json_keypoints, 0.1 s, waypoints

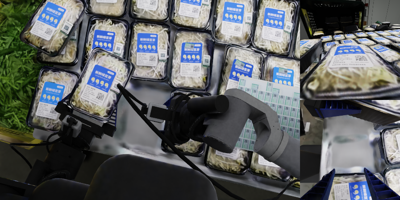R 271 -14 123, -1 54 -84, 100 3 1, 66. L 296 162 147, 98 -21 -8, -21 -98 0, 100. Camera 143 -12 1122, 17 4 -98, 21 -98 0
{"right": {"points": [271.9, -78.4, 224.4, 227.9, -15.5, 122.6, 313.8, -13.0, 123.3]}, "left": {"points": [179.3, 187.0, 156.8, 284.1, 103.8, 147.5, 308.7, 220.8, 147.2]}}

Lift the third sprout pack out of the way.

{"right": {"points": [272.0, -76.9, 224.5, 228.1, -15.4, 121.9, 313.8, -13.0, 122.5]}, "left": {"points": [203.3, 190.5, 155.8, 310.0, 112.0, 147.4, 331.6, 223.3, 147.3]}}
